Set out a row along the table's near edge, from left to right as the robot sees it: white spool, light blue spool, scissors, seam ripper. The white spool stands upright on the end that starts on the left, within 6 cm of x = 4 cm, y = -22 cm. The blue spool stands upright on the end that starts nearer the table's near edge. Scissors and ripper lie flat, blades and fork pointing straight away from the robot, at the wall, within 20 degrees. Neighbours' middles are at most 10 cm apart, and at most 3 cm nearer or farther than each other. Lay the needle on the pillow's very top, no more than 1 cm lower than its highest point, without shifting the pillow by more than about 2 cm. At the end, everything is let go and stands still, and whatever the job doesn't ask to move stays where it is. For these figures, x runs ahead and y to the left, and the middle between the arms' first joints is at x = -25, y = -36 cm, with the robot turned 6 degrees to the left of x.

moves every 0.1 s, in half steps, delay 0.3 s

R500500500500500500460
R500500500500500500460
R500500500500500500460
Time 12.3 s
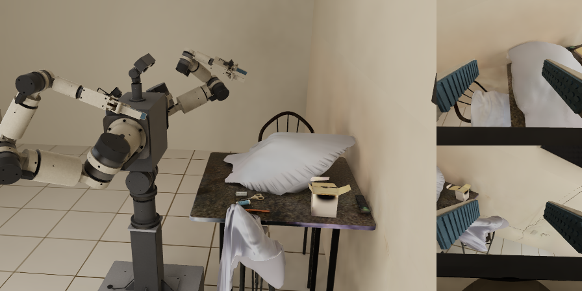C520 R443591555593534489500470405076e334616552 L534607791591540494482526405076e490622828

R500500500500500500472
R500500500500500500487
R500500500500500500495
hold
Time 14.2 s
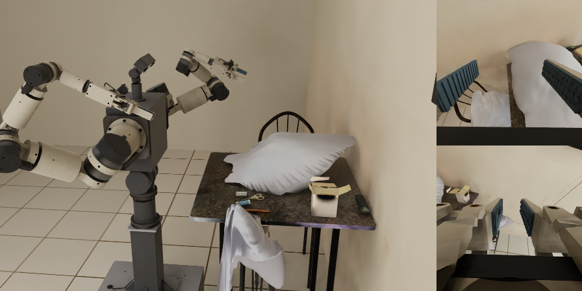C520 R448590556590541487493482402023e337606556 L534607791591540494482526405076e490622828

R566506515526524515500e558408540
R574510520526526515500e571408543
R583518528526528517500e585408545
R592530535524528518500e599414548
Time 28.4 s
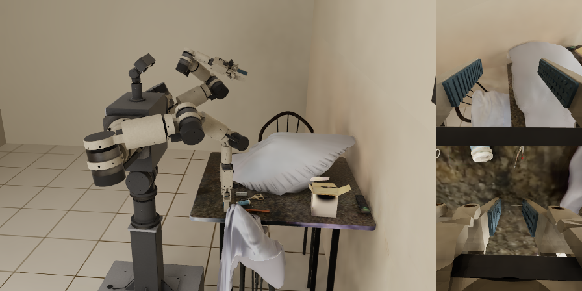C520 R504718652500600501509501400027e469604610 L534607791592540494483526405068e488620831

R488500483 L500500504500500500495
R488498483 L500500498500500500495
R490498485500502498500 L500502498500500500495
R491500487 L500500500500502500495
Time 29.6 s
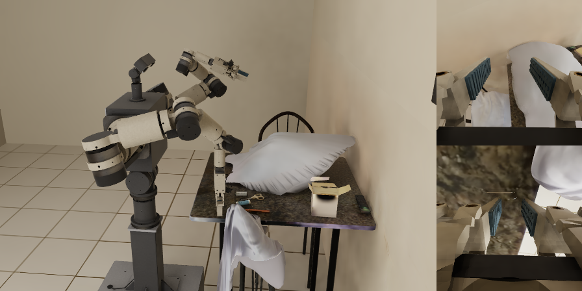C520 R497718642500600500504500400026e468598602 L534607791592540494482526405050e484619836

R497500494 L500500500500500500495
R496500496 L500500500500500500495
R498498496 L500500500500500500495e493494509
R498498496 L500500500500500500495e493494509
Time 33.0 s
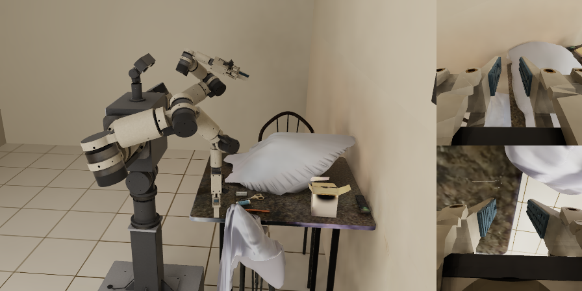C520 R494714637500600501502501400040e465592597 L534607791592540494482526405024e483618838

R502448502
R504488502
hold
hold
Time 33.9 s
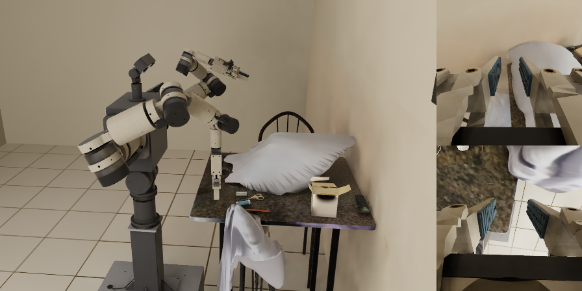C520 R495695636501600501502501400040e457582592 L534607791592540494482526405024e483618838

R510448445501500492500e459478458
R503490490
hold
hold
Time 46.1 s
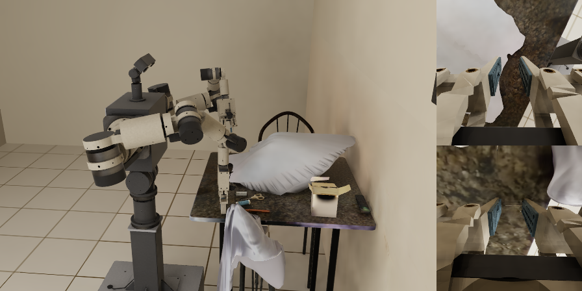C520 R501718647500600501507501400027e469601604 L510673747510594468405500469024e492631825

R491500487500504500500
R493500489
R493500489
R493500491
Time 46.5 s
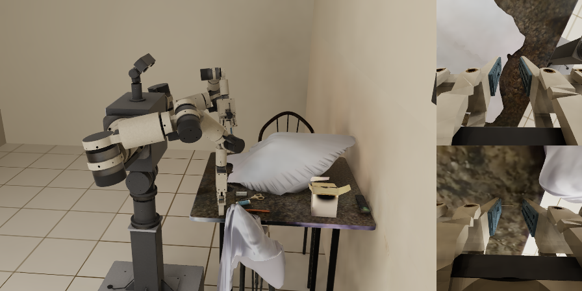C520 R499718644500600501506501400027e469600602 L510673747510594468405500469024e492631825

R495500490
R495500492500502498500
R497500494
R497498494
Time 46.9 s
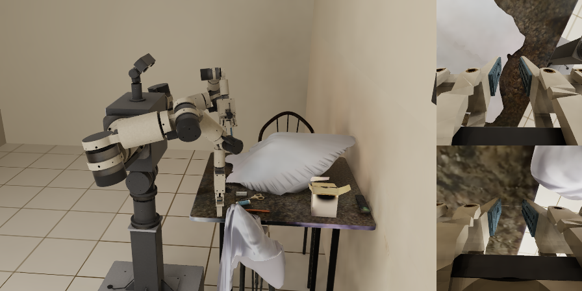C520 R497718642500600501505501400027e468598601 L510673747510594468405500469024e492631825

R495500494
R497500494500502500500
R497500494
R498500496
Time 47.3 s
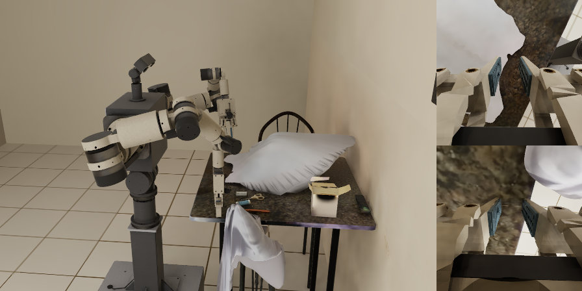C520 R496718641501600501504501400027e468597600 L510673747510594468405500469024e492631825

R498500496
R498500496
R498500496
R497500494500502500500
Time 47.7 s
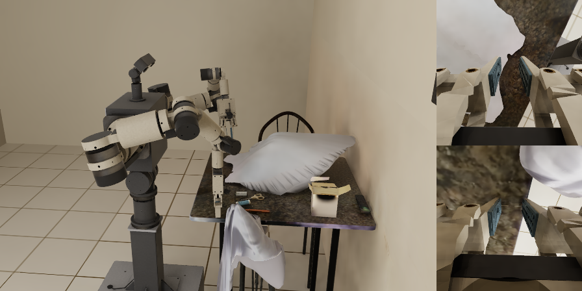C520 R496718640501600501503501400027e468596599 L510673747510594468405500469024e492631825

R497500494
R498498496
R498498496
R498500496
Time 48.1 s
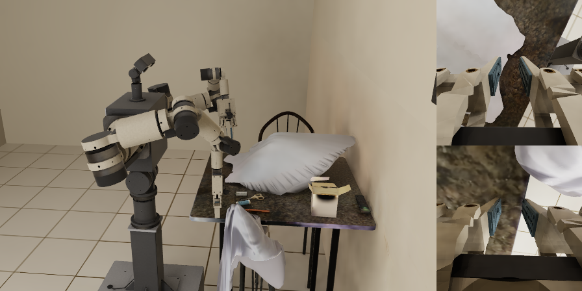C520 R495718639501600501503501400027e468596598 L510673747510594468405500469024e492631825

R498500496
hold
hold
hold
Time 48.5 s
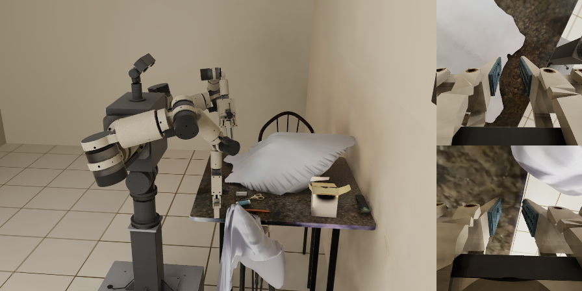C520 R494718638501600501503501400027e467595598 L510673747510594468405500469024e492631825

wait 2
R500502496500502500490
R499506494
R500504496500500500514
R500500498500500500514
R500500500500500500512
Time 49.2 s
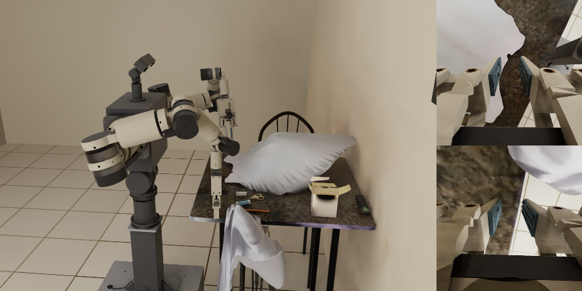C520 R494718638501600501502501400027e467595597 L510673747510594468405500469024e492631825

hold
hold
hold
hold
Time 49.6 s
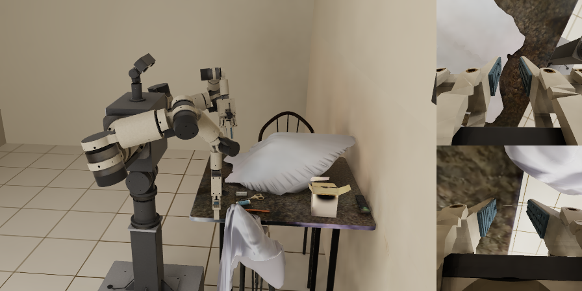C520 R494719637501600501502501400040e467595597 L510673747510594468405500469024e492631825

R500488500
R500476500
R500444500
R500418500
R502410502
R502410502
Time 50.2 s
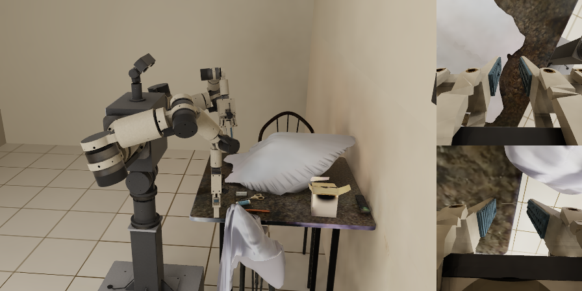C520 R494714637500600501502501400040e466593596 L510673747510594468405500469024e492631825

R502448502
R502488502
hold
hold
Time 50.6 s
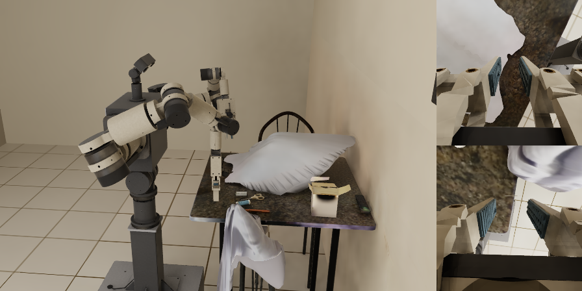C520 R494697637500600501502501400040e459584594 L510673747510594468405500469024e492631825

R520468462500498496500e485482473
R554400380498496484500e443442417
R557352331500498476500e403424379
R531378368502498482500e411444401
R510448445501500492500e459480458
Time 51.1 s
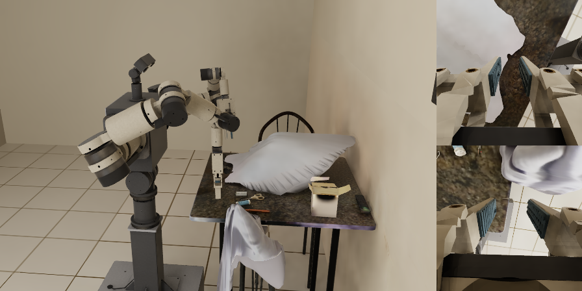C520 R498690630504600500503500400040e456581589 L510673747510594468405500469024e492631825

R503490490
hold
hold
hold
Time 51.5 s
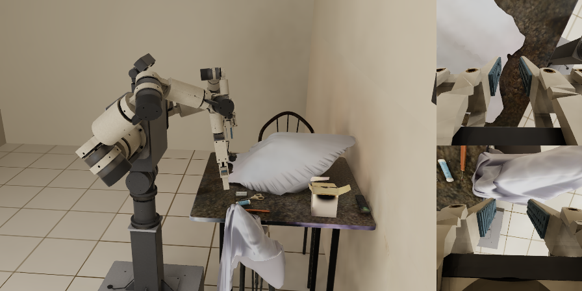C520 R503671609514599501504500400040e443571573 L510673747510594468405500469024e492631825

L501504488498502500500e502502496
L501512456494506505500e510510479
L503526413489510509500e517518454
L503542375483514512500e523528433
L502556345479516512500e523538415
L498570323477516510500e518548398
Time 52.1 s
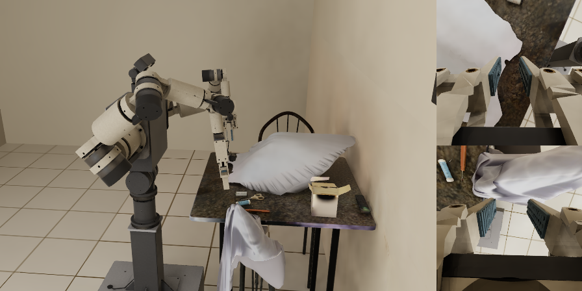C520 R503671609514599501504500400040e443571573 L510674739507593464404496472024e493633820

L493580312477516508500e510554386
L482588307476516504500e497560378
L472590308476514498500e483562375
L463588315477514494500e469560379
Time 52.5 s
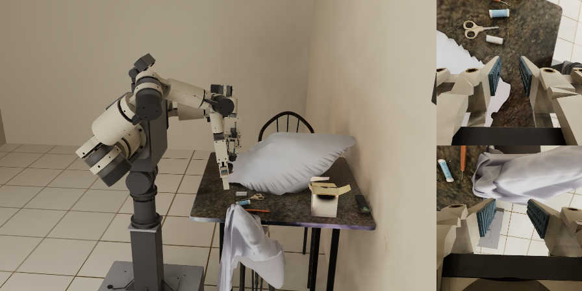C520 R503671609514599501504500400040e443571573 L511687704495586449402485485024e497641801

L454580328479514490500e458556384
L448566347478512486500e451550396
L446548369480510486500e449540415
L451532396485510488500e453530431
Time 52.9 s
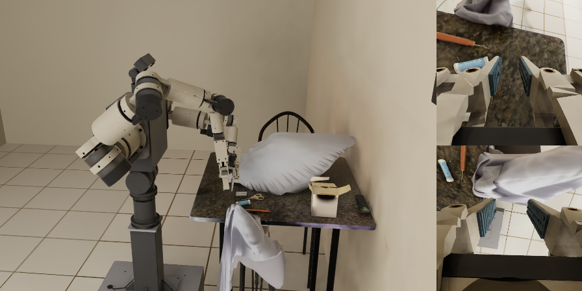C520 R503671609514599501504500400040e443571573 L506705663491575435401487498023e493654776

L460520426487508489500e463520450
L475510456491504493500e477512474
L490504485e491504489
L498502498
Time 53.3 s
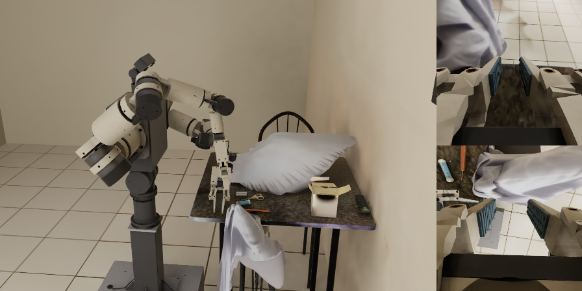C520 R503671609514599501504500400040e443571573 L496714637493566425400498507023e484662758

hold
hold
hold
L500500498
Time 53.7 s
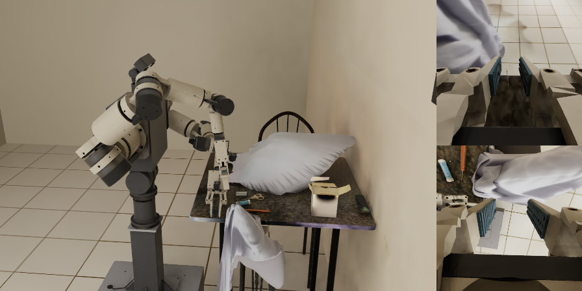C520 R503671609514599501504500400040e443571573 L494715633494564424400500508023e481663756

L502500498
L504502498
L504502498
L504502498
L504502498e504484496
Le506484497
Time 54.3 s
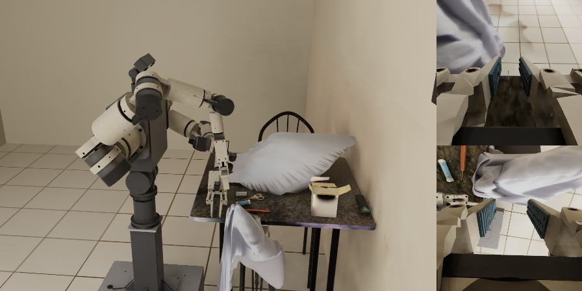C520 R503671609514599501504500400040e443571573 L494716633494564424400500508023e481663755

L504504502
L500504500
L500504500
L500504500
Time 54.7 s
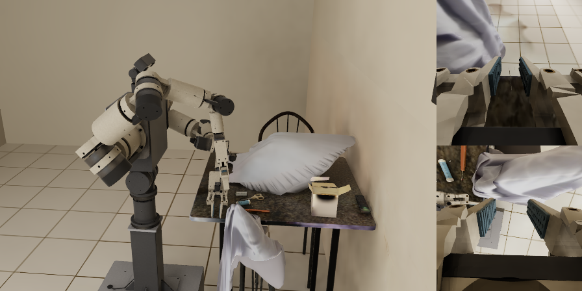C520 R503671609514599501504500400040e443571573 L495716633494564424400500508023e481661755

L502504498
L502504498
L500504500e504490498
L500506500e504488498
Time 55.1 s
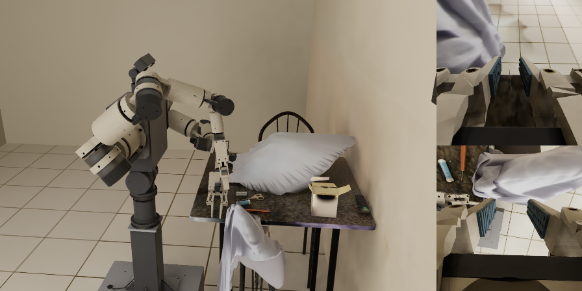C520 R503671609514599501504500400040e443571573 L495717633494564424400500508023e481661755

L502506500
hold
L500504500
L500504500
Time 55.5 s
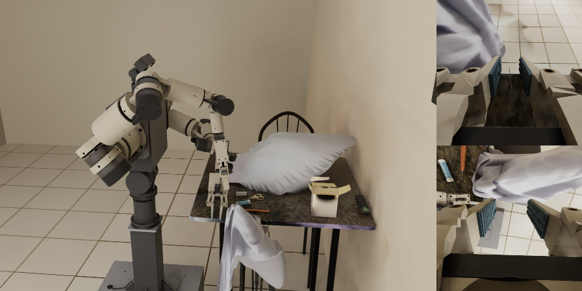C520 R503671609514599501504500400040e443571573 L495718632494564424400500508023e482660754

L502504500
hold
L500500500
hold
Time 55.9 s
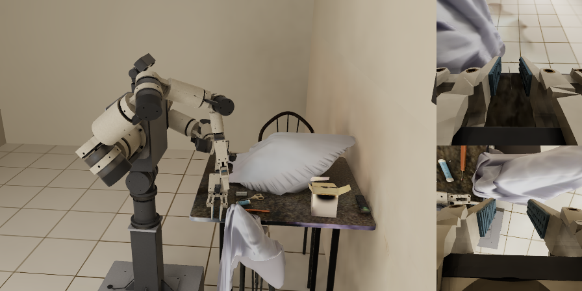C520 R503671609514599501504500400040e443571573 L495719632494564424400500508023e482661754

L502500498
L502500496
hold
hold
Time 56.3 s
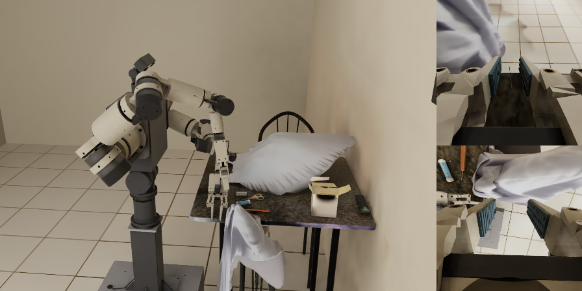C520 R503671609514599501504500400040e443571573 L495719632494564424400500508023e481661754

hold
hold
L500498500500500500477
L500496502500500500477
L500498502500500500487
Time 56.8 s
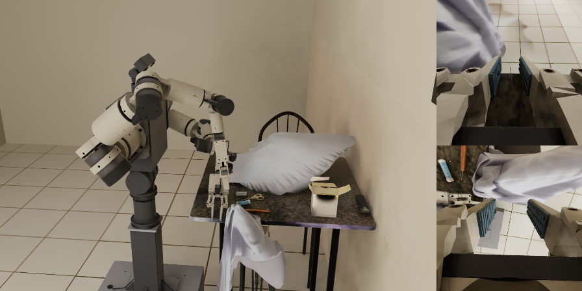C520 R503671609514599501504500400040e443571573 L495719632494564424400500508023e481661754

hold
L500486500
L500472500
L500442500
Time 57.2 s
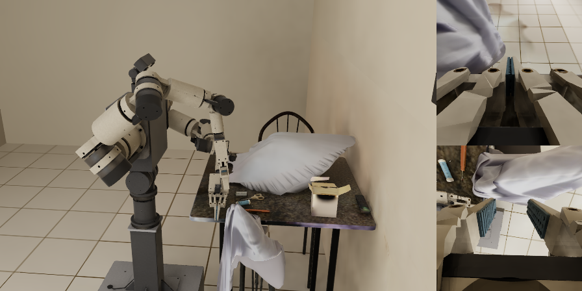C520 R503671609514599501504500400040e443571573 L495718632494564424400500508000e482660754

L500418500
L502412500
L502412500
L502448500e508456501
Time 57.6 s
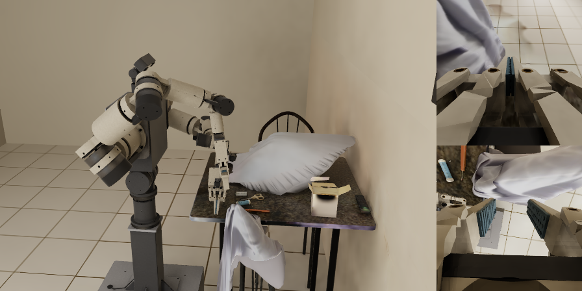C520 R503671609514599501504500400040e443571573 L495709632493564424400500508000e484655755

L500486500e504478500
hold
hold
hold
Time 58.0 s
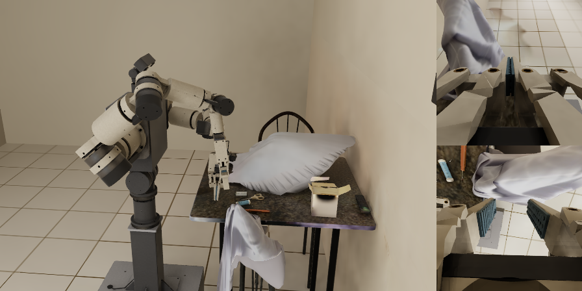C520 R503671609514599501504500400040e443571573 L495696632493564424400500508000e486646756

L540494516502494498500e505494508
L639474564507480493500e521478532
L743440634513466489500e537456563
L797400709513454489500e544436592
L675430637505472493500e526460562
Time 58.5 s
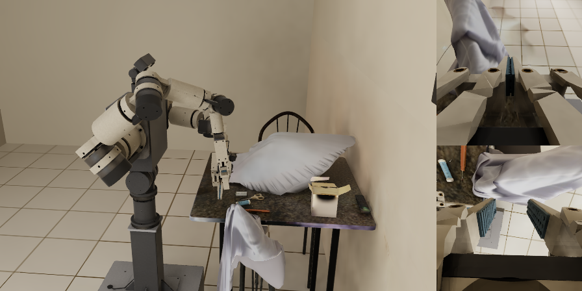C520 R503671609514599501504500400040e443571573 L504695636498566425400501504000e488644758

L660412668502472498500e519456570
L701362775500460502500e521430608
L619402679496474500500e512454575
L576406669492478501500e503460572
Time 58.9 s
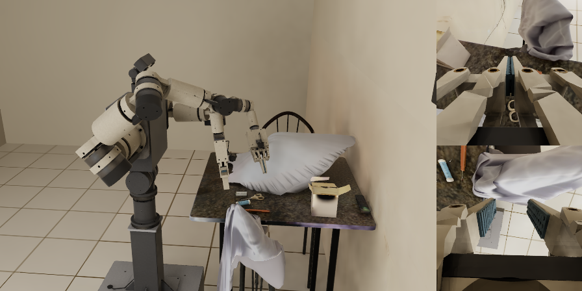C520 R503671609514599501504500400040e443571573 L551679671520571432402508479000e494634773

L572380732486476505500e498446595
L548386708482480504500e491450583
L517430621486490501500e491470549
L505474544494498501500e497488512
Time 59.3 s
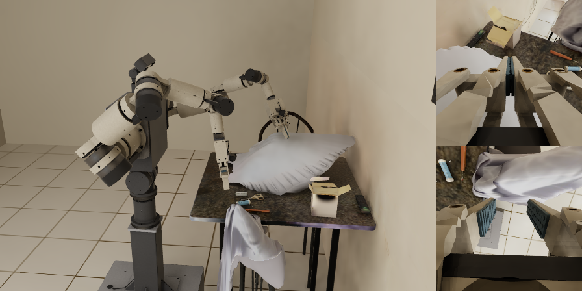C520 R503671609514599501504500400040e443571573 L577655717532569435409504459000e497623790

L501494508
hold
hold
hold
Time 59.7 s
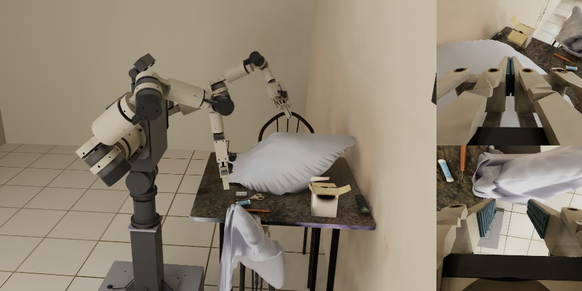C520 R503671609514599501504500400040e443571573 L581643739535565432412500453000e496617800

L504514500e503512510
L508550501502498500500e507538527
L506586501e507566548
L498600502e503576550
L492590501e499568544
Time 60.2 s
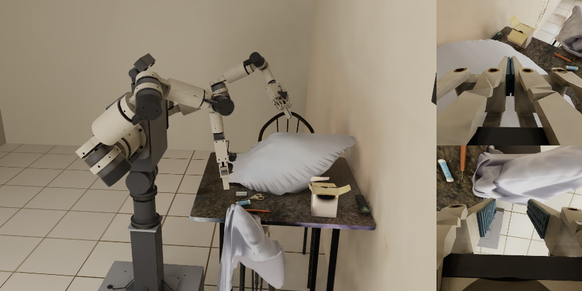C520 R503671609514599501504500400040e443571573 L582645739536565433412500453000e496620802

L492560501498502502500e497544528
L496524500e497518510
L498504500
hold
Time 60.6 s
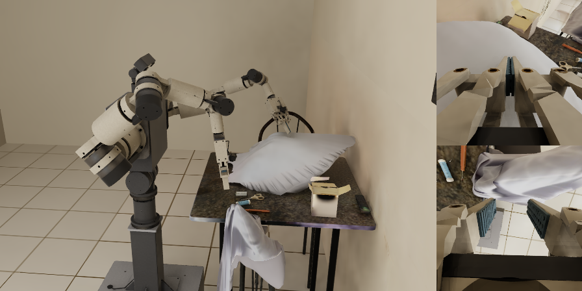C520 R503671609514599501504500400040e443571573 L581663739536565433412500453000e496633811

hold
hold
L500502500
L500504500
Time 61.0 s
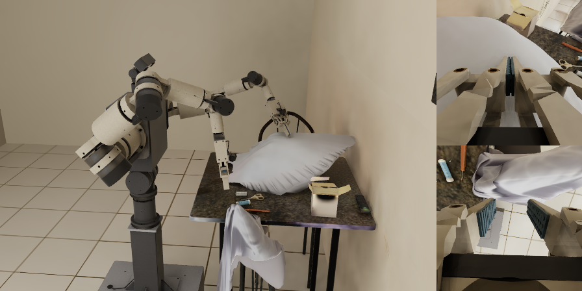C520 R503671609514599501504500400040e443571573 L581665739535565432412499453000e496635812

L500506500
L500506500
hold
L500502500
L500504500
L500506500
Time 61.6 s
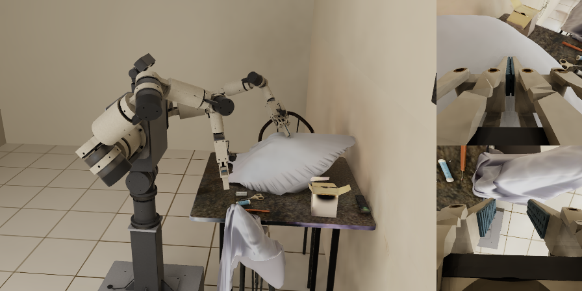C520 R503671609514599501504500400040e443571573 L581666739535565432412499453000e496635812

L500506500
L500504500
L500504500
hold
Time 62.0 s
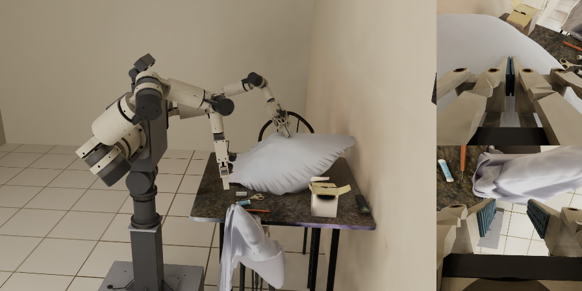C520 R503671609514599501504500400040e443571573 L581667739535565432412499453000e496636812

L500500500
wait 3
L500500500500500500526
L500500500500500500526
L500500500500500500520
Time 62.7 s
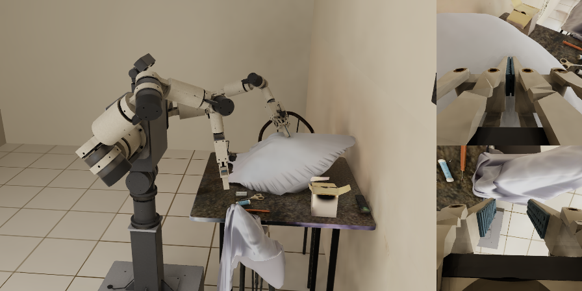C520 R503671609514599501504500400040e443571573 L581667739535565432412499453000e496636812

L500502500500500500505
hold
hold
hold
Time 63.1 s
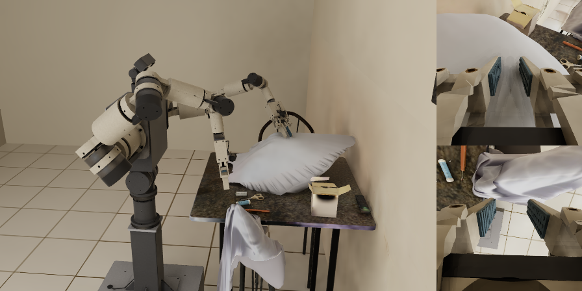C520 R503671609514599501504500400040e443571573 L581667739535565432412499453024e496636812

L500480500
L500460500
L491438515500500500513
L485426530500500500512
L483422534500500498508
L483422534
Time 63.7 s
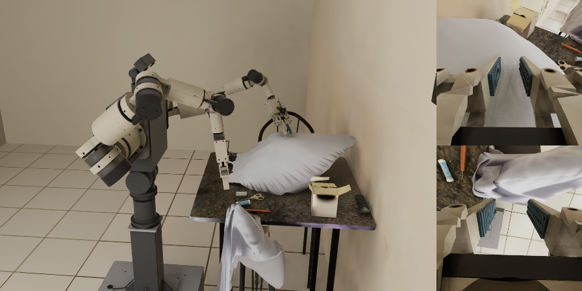C520 R503671609514599501504500400040e443571573 L581662740535565433412499453026e496633812

L492456519
L498488504
hold
hold
